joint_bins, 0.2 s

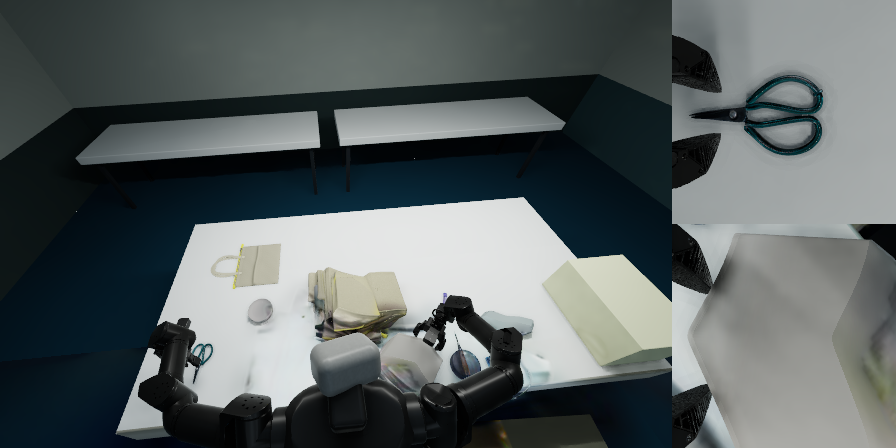R joints 121 -110 -92 -76 17 -41 56, 322 -417 19, -16 15 -98, 68 74 1, 87. L joints -43 68 -48 -57 22 67 -54, 319 675 62, -5 1 -100, -7 -100 -1, 42. Camera -70 12 1349, 68 -4 -73, -9 -100 -3

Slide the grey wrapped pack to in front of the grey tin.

132 134 129 119 121 135 127 244 128 128 128 128 128 128 128 115
